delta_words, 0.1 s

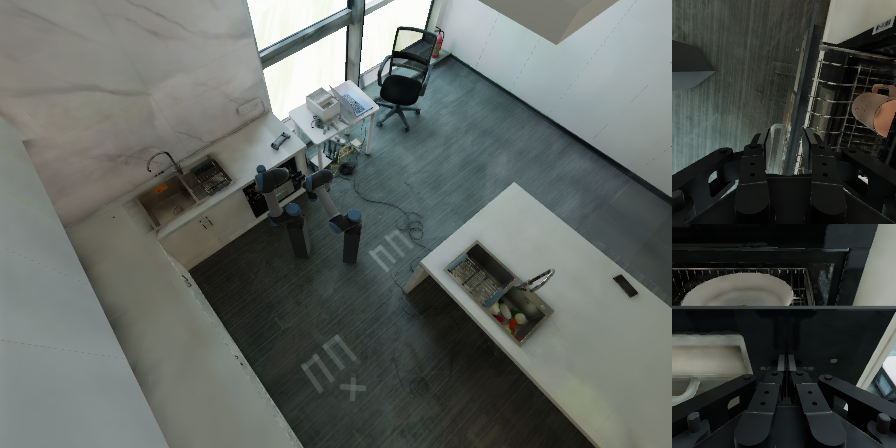R -387 2688 1856, -55 50 67, 77 0 64, 1. L -630 2543 1669, -1 100 1, -76 -1 65, 30. Camera 2874, 0 89 45, 100 0 0

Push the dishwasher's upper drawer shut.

R left 8 up 1 away 9 tipaway 0 close 1 L right 0 tipaway 0 close 1
